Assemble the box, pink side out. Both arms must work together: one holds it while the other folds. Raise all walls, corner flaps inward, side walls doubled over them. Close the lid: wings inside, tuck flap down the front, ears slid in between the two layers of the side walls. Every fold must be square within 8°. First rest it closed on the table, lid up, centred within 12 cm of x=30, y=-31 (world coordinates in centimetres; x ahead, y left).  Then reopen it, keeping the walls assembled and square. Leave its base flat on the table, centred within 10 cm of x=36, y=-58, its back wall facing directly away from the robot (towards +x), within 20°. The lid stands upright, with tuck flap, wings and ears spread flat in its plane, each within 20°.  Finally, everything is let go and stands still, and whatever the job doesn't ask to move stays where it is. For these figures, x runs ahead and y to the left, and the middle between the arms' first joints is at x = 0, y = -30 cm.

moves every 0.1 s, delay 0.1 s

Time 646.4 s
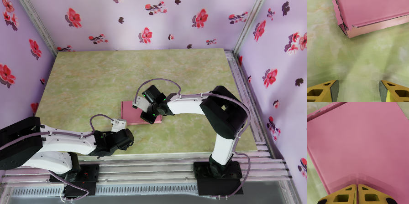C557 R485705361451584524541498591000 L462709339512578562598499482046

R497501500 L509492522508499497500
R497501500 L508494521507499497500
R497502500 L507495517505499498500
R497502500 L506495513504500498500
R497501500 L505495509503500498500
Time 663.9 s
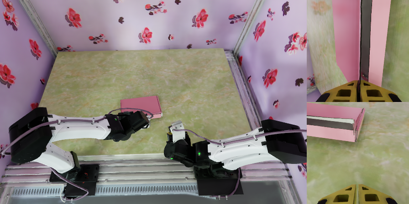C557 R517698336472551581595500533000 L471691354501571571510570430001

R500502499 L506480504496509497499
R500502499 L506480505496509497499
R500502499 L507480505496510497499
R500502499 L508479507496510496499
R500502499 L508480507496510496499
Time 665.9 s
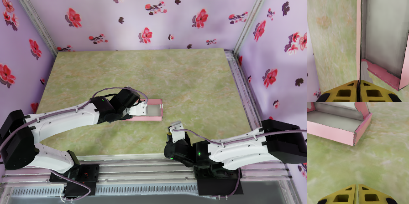C557 R517699336471551581594499534000 L471678362513576564501564423001

hold
hold
hold
hold
hold
hold
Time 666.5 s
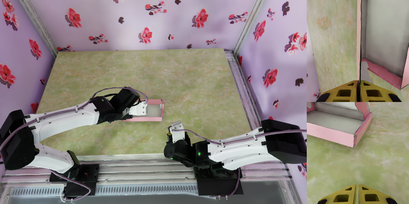C557 R517699336471552581594499534000 L472678362513576564501564423001

hold
hold
hold
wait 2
R498498503501502500500
R495497505502503501500
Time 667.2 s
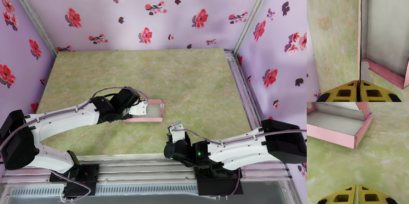C557 R517699336472552581594499534000 L472678362513576564501565424001

R489492511505505502500
R484487517508507504500
R480482523510509506500
R478479526511509507500
R481481527510507507500
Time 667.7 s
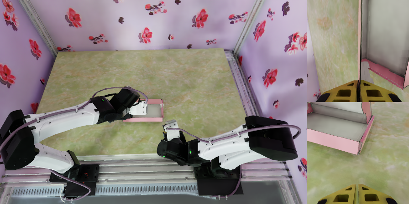C557 R511699341478550584596496528000 L472678362513576564501565424001

R483484527508505506500
R485487526507503504500
R484489525506501504500
R482491524504499503500
R482493523503498503500
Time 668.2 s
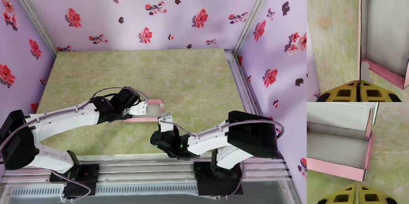C557 R507697349482545588598496522000 L472678362513576564501565424001

R481493520502497504500
R483494516502496504500
R486495510502496503500
R489496506502496503500
R491499504502497503500
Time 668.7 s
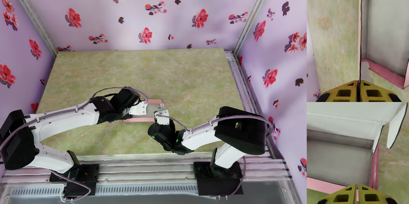C557 R504697355482544588598497522000 L472678362513576564501565424001

R492502503502498503500
R494505503502498503500
R494507502502498503500
R495507502502498503500
R497508501501498503500
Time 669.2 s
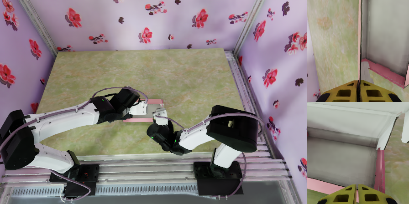C557 R502700356481544588597497522000 L472678362513576564501565424001

R498508500501498502500
R499509499
R501511499
R501512498
R502509498
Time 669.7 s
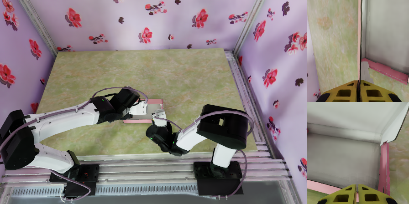C557 R501703356481544588597498523000 L472678362513575564502565424001

R502507498
R502504498
R502503498
R502502498
R503502498
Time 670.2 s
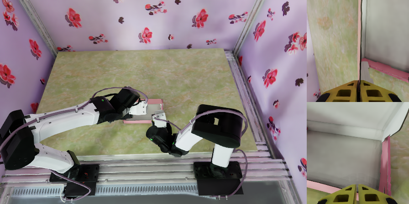C557 R500705356480543588597499523000 L472678362513575564502565424001

R503503497
R502502498
R500502499
R500502499
R500502499
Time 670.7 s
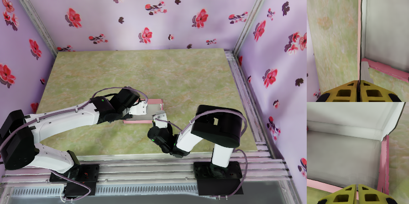C557 R501705356479542588597499524000 L472678362513575564502565424001

R500502499
R500502499
R500502499
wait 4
L500499501499501500499
R501502499 L500498502498501500499
R501502499 L500495506495501501499
R501503500 L501492509492501501499
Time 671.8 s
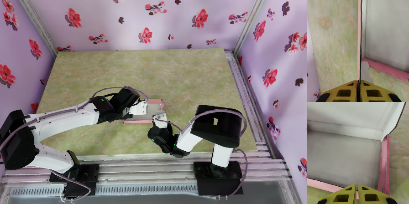C557 R501705356478542588597500524000 L472678362513576564502564424001

R502503500 L502489511489501500499
L504488509487502500499
R501497501 L506488506486504499499
R501496502 L506489505485505499499
R501496502 L506491504484505499499
